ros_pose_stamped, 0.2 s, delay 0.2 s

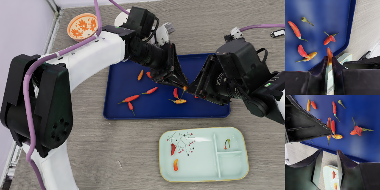R 325 18 92, 53 54 -65, -2 -76 -65, 27. L 366 55 67, 10 -65 -75, 0 -76 65, 8. Camera 0 0 704, 44 22 -87, 10 -97 -20
right_pose: {position: {x: 0.3251, y: 0.0182, z: 0.0925}, orientation: {x: -0.903, y: 0.105, z: -0.257, w: 0.328}}
right_gripper: {position: 0.0272}
left_pose: {position: {x: 0.3661, y: 0.0548, z: 0.0670}, orientation: {x: 0.936, y: 0.020, z: 0.048, w: 0.347}}
left_gripper: {position: 0.0078}

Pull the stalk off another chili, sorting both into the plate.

right_pose: {position: {x: 0.3240, y: 0.0262, z: 0.0844}, orientation: {x: -0.903, y: 0.105, z: -0.258, w: 0.327}}
right_gripper: {position: 0.0283}
left_pose: {position: {x: 0.3650, y: 0.0547, z: 0.0639}, orientation: {x: 0.938, y: 0.020, z: 0.044, w: 0.344}}
left_gripper: {position: 0.0049}
